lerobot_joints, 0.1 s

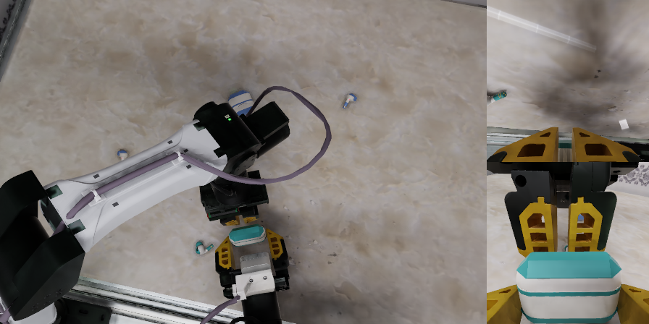R joints 80 112 22 70 56 13, 196 -2 69, 91 36 -19, 38 -92 9, 59. L joints -42 118 90 -69 24 -61, 227 18 67, -35 -22 -91, 39 -92 7, 5. Camera 151 -7 779, 24 6 -97, 21 -98 -1
{"right_j1.pos": 80.0, "right_j2.pos": 112.4, "right_j3.pos": 21.5, "right_j4.pos": 70.3, "right_j5.pos": 56.4, "right_j6.pos": 12.6, "right_grip.pos": 64, "left_j1.pos": -41.9, "left_j2.pos": 118.5, "left_j3.pos": 90.0, "left_j4.pos": -68.9, "left_j5.pos": 23.8, "left_j6.pos": -61.3, "left_grip.pos": 5}

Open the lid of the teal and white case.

{"right_j1.pos": 80.0, "right_j2.pos": 112.4, "right_j3.pos": 21.5, "right_j4.pos": 70.3, "right_j5.pos": 56.4, "right_j6.pos": 12.6, "right_grip.pos": 53, "left_j1.pos": -43.1, "left_j2.pos": 117.5, "left_j3.pos": 89.9, "left_j4.pos": -69.7, "left_j5.pos": 26.9, "left_j6.pos": -61.2, "left_grip.pos": 4}
